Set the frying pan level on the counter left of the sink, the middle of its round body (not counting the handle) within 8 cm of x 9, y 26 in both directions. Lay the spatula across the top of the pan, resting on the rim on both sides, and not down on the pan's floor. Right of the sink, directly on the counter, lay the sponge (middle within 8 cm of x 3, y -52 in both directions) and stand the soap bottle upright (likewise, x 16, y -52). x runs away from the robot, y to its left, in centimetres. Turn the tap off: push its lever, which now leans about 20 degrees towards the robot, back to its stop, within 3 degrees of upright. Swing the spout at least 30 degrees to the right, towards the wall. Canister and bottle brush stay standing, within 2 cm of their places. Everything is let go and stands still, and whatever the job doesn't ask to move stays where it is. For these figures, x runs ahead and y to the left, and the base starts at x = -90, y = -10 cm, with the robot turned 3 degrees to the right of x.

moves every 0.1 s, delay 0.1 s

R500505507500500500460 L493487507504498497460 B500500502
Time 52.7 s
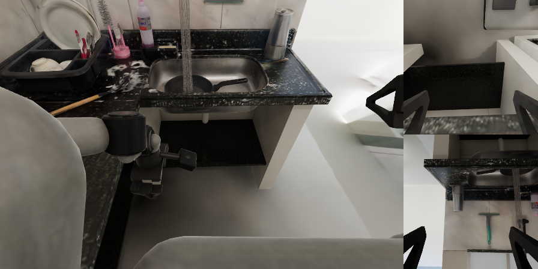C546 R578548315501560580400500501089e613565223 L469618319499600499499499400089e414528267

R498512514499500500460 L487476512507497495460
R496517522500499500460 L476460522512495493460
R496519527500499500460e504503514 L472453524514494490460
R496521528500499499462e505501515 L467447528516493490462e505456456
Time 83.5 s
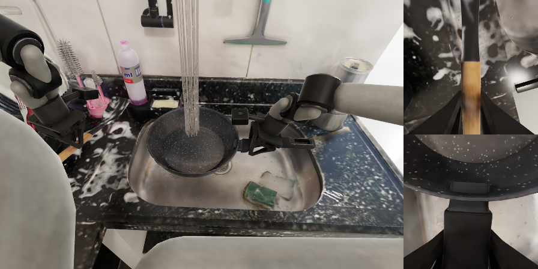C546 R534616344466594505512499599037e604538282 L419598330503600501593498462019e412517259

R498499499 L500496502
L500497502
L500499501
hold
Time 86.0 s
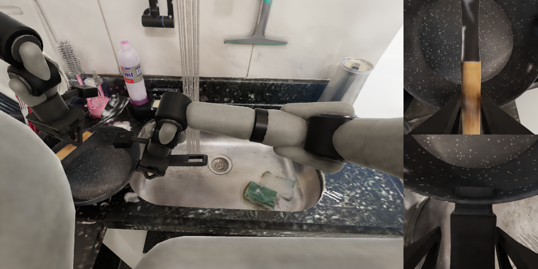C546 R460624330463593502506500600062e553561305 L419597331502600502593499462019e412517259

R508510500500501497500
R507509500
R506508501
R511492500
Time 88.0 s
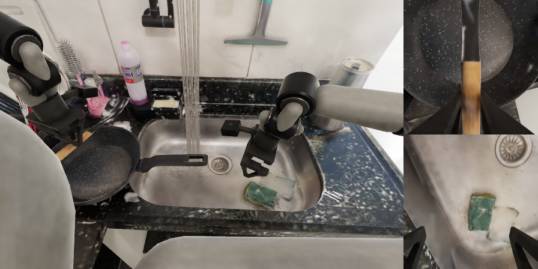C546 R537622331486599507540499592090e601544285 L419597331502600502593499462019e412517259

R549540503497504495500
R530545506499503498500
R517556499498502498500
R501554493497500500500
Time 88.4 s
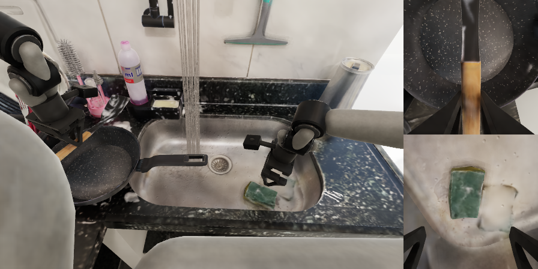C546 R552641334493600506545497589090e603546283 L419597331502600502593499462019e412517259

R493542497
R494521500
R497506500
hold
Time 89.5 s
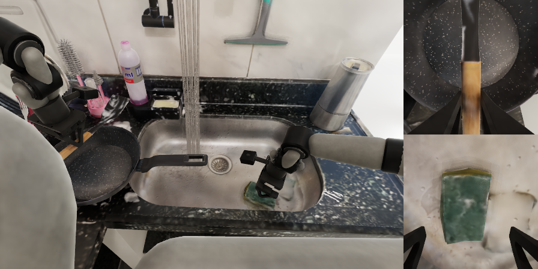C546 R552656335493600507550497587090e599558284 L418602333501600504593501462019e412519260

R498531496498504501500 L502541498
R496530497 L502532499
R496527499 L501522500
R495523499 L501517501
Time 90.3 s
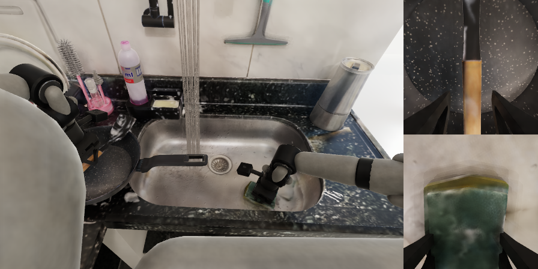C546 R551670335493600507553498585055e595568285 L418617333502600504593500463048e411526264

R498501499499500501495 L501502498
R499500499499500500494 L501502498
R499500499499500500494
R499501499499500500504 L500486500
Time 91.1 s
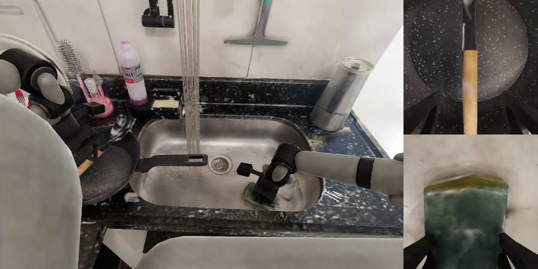C546 R550666333492600504553501585055e597563284 L419605334503600507593500463083e412521261

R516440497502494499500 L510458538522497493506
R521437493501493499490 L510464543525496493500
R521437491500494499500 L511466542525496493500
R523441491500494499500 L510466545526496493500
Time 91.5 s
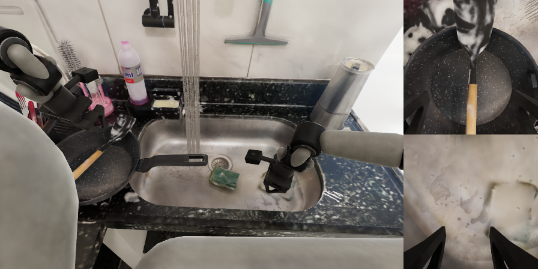C546 R555642330492600505544500590046e604547280 L424592350513591539595500467088e412516257

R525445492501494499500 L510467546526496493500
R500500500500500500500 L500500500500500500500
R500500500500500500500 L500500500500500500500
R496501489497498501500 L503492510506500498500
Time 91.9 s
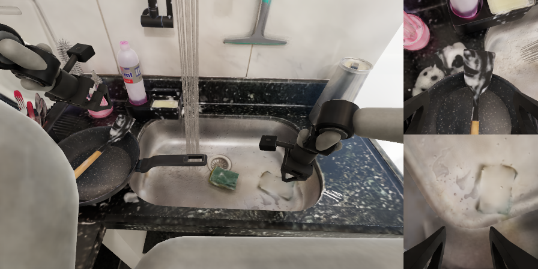C546 R559634329492600503541501591046e608535275 L426586358516583553595501470088e411516255

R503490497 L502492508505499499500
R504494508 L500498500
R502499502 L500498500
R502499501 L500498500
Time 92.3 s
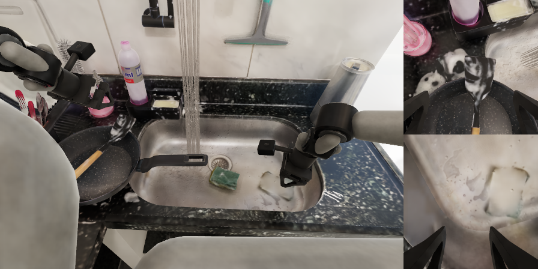C546 R559631327491600502540501592046e608535275 L426585361516581557595502470088e411516255

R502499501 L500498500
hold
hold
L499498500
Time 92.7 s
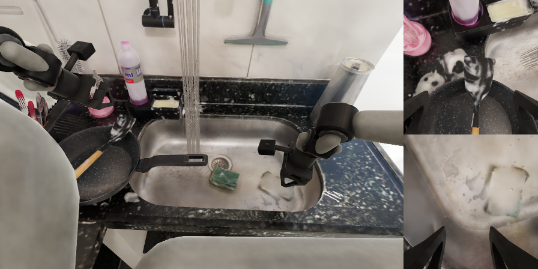C546 R559631327491600503540501592046e607536276 L426584361516581557596502471088e411516255

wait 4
R489506506500499500540 L500495503501500500500
R478512512500499500540 L501491506503500499500
R462519519500498501530 L506487525513498496500
R452523522500497501511 L510484544522497493500
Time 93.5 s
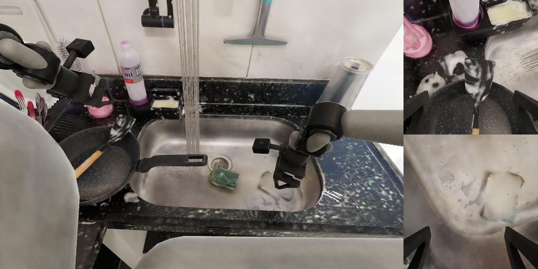C546 R553635333492600504539500592086e603541281 L427580365517575564596502472088e411517257

R448525523500497501500 L511490551525496492500
R448525523500497501500 L513497552524497492500
R449525524500497500500 L512501543518498494500
R448524522 L509500534514498495500
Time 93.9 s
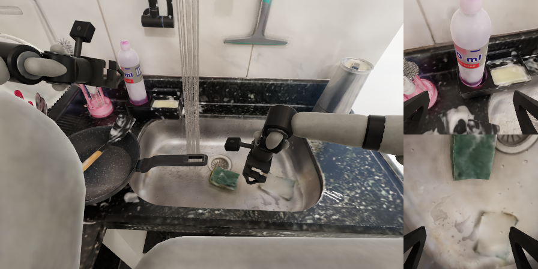C546 R536645344493600506536497593089e590553293 L431576385520548585597500477088e411523262

R454519516499498502500 L505500518508499498500
R463515511499498502500 L502503506
R481509504 L500502501
R491503499 L499502501
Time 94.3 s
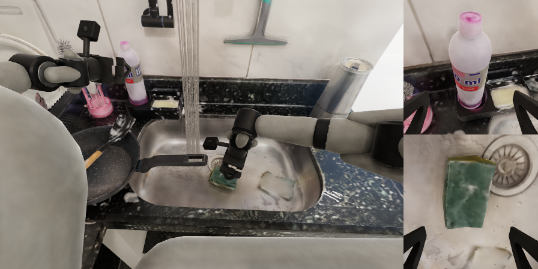C546 R523651350493600506534497594089e578560299 L433575389520542589598499478088e411528266

R496500498 L499502501
R496500497 L500502501
R497500497
R497500498
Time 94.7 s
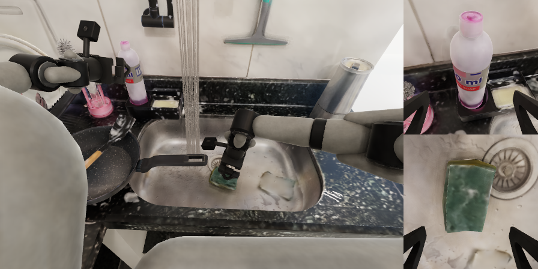C546 R522651350493600506534497594089e577560299 L433576390520542589598500478088e411528267

R497500498
hold
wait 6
R500506502497504501500
R499513504493509503500
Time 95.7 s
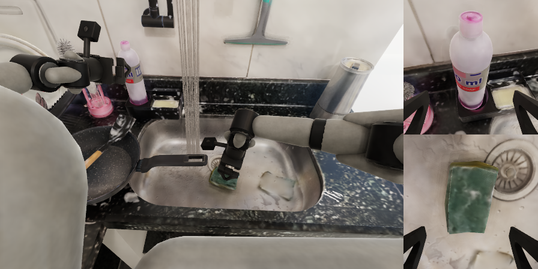C546 R521651350491600504536500593089e575562300 L433576390520541589598500478088e411528267

R499522503492511503500
R498527500493510502500
R494530496496505502500
R493529497
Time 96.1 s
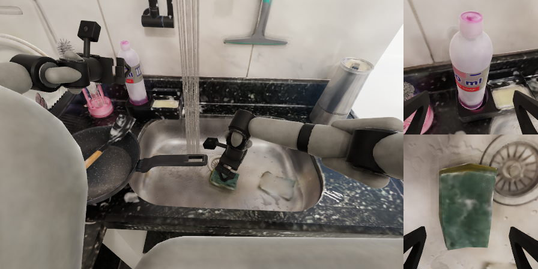C546 R521661351488599497547508588089e570567300 L433576390520541589598500478088e411528267

R496526497
R497523498
R498513499500500500460
R498504499500500500460
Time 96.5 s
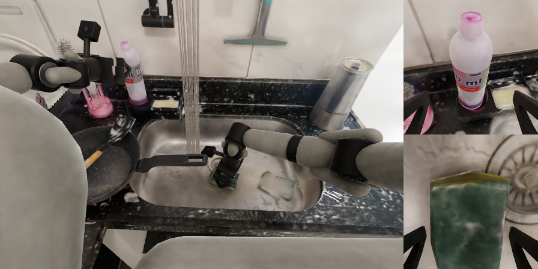C546 R520670350488599496547509588075e566571299 L433576390520541589598500478088e411528267

R499499501500500500471
R501499501500500500491
R502500501500500500492
R502500501500501500492
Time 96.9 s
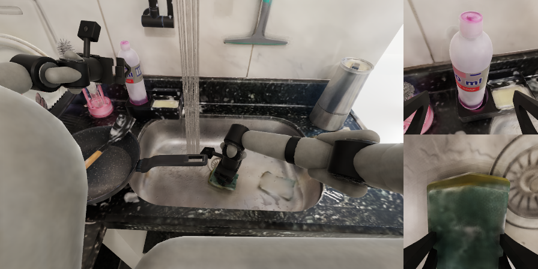C546 R519670350487599496547509588055e566571299 L433576390520541589598500478088e411528267

R502500501500501500492
R503483501
R504468499500499499490
R513450497501497499490
R521441493502495499490
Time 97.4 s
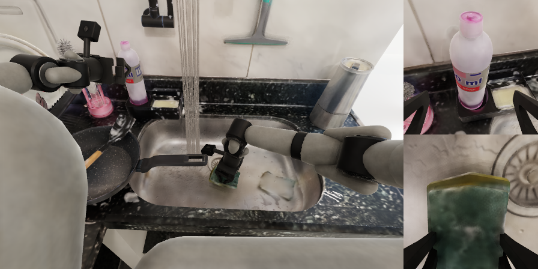C546 R519659348486599494545511588055e573565299 L433576390520541589598500478088e411528267

R530440490502495498490
R533441490502496498490
R532443488501495499490
R532446486500495499490
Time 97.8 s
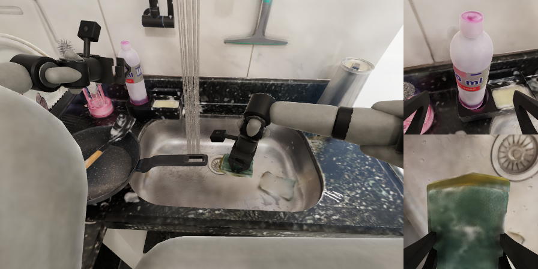C546 R530635344487599496538509592055e587550295 L433576390520541589598500478088e411528267

R537455486500496499490
R540462485500496499490
R548473484500497499490
R553480484500497500490
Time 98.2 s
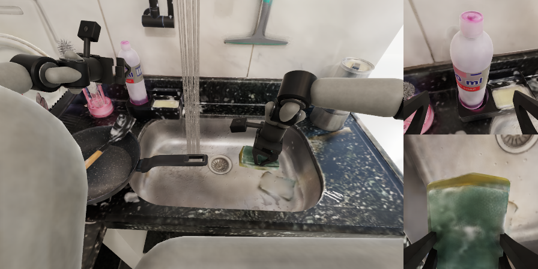C546 R545620337488599494532510594055e599533285 L433576390520541589598500478088e411528267

R561490485500497499490
R564496484500498499490
R564500482500498499490
R565501482500498499490
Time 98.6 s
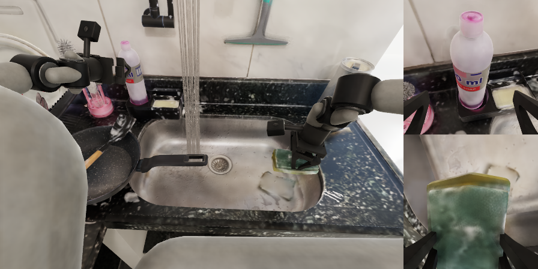C546 R569618331489599493528510596055e607522270 L433576390520541589598500478088e411528267

R565502481500498500490
R566502482500498500490
R568502481500499499490
R566503480500499499490
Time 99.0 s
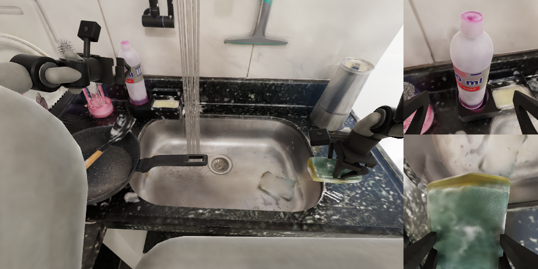C546 R594618325489599494522508597055e611517256 L433576390520541589598500478088e411528267

R554505481499499499490
R543505484498499499490
R519503491
R505502497
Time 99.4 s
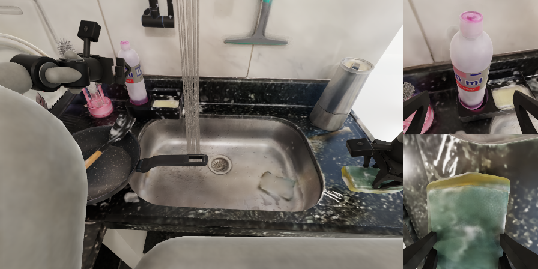C546 R612620319490599493522509597055e612516250 L433576390520541589598500478088e411528267

R499500500
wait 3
R499512500 L502504511
R499524500 L504509522
R499527500 L511516533
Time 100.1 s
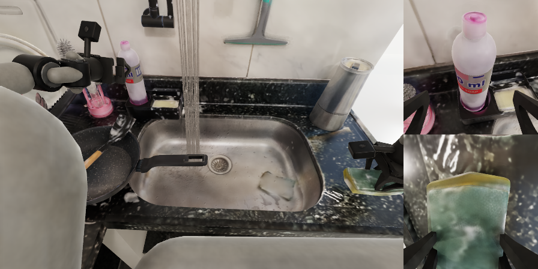C546 R611624318489599492521510597055e613517251 L432577394519541589598501479088e413531271

R500522499 L515520540
R501511501501500500529 L516518535
R501504501501500500529 L516515527499502498500
R502500502501501500520 L510506514500502498461
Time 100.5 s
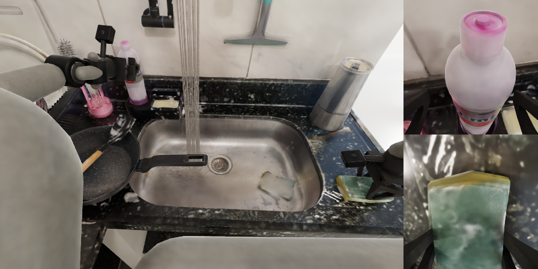C546 R611629318489599491520511597079e613520254 L436584408519541589598501479088e418539281

R502500502 L505501504500501499461
R502500502 L502499500500501500476
R501500502 L501499500500501500490
L501498500500501500490
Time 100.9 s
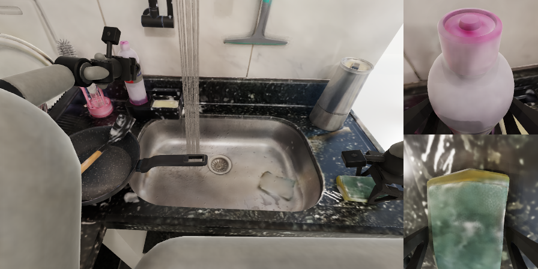C546 R612629318489599492521510597082e613520254 L437585409519541589598500479061e420542284

L502498499500501500490
R500486500 L501499500
R500472500
R502455497501501500509
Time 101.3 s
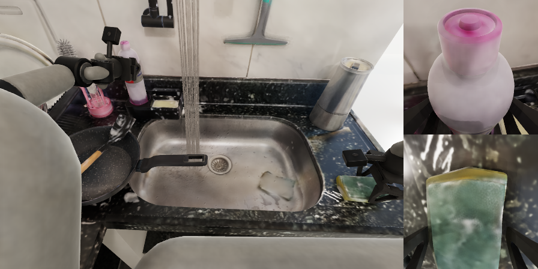C546 R612625318489599492521510597082e613518251 L437585409520541589598500478061e420541284

R504446493501503500509
R510449481502509501505 L500490500
R516455471504513502500 L500482500
R521461460504516502500 L499471500
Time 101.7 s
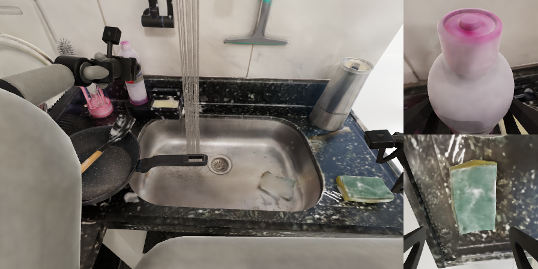C546 R615605313487599499529505595089e610510237 L437584408520543588597500477061e420540283

R522463456504518503500 L498459502
R521463457505519503500 L498459503
R521464457505518503500 L499467502
R516471464504515503500 L500484500
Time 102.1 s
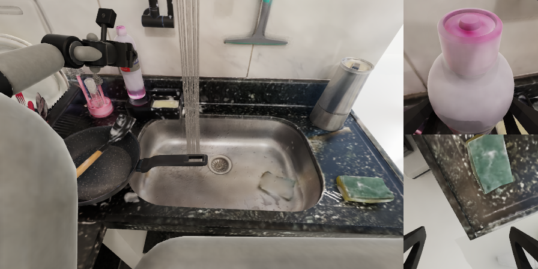C546 R624591297485598509552500585089e603505216 L437572409520542589597500477061e419536283

R511477471503512503500 L500492500
R502489485501506502500 L500495501
R498496495 L500495501
R495500499 L500495501
